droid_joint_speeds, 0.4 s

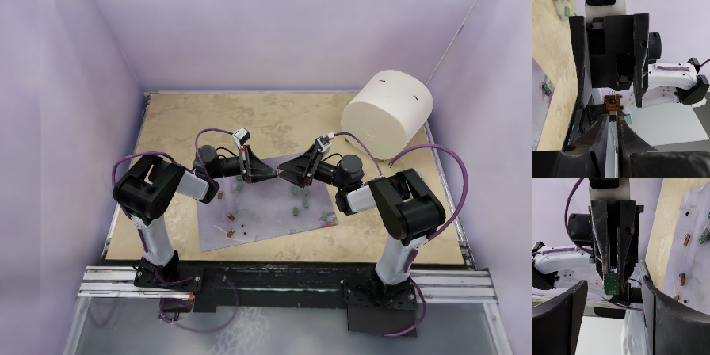R joints 23 106 35 74 -48 85, 303 -15 169, 32 95 3, 11 -1 -99, 54. L joints -21 107 36 76 56 -86, 291 18 170, 21 -98 4, -14 1 99, 7. Camera -139 -23 915, 48 7 -87, 8 -100 -3

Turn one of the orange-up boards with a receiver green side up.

[0.00, 0.00, 0.00, 0.00, 0.01, 0.00, 0.38, 0.00, 0.00, -0.01, 0.01, 0.00, -0.01, 1.00]
